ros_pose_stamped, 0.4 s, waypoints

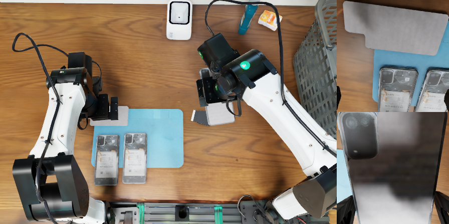R 317 -87 199, 21 1 -98, 10 -100 1, 75. L 297 262 114, -3 0 -100, 3 -100 0, 98. Camera 41 60 919, 31 -1 -95, -5 -100 0
right_pose: {position: {x: 0.3173, y: -0.0874, z: 0.1991}, orientation: {x: -0.993, y: -0.050, z: -0.106, w: 0.000}}
right_gripper: {position: 0.0754}
left_pose: {position: {x: 0.2967, y: 0.2616, z: 0.1139}, orientation: {x: -1.000, y: -0.013, z: 0.014, w: 0.000}}
left_gripper: {position: 0.0976}

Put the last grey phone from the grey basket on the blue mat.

right_pose: {position: {x: 0.2967, y: 0.0263, z: 0.1082}, orientation: {x: -0.998, y: -0.019, z: -0.055, w: -0.003}}
right_gripper: {position: 0.0622}
left_pose: {position: {x: 0.2965, y: 0.2614, z: 0.1140}, orientation: {x: -1.000, y: -0.014, z: 0.014, w: 0.000}}
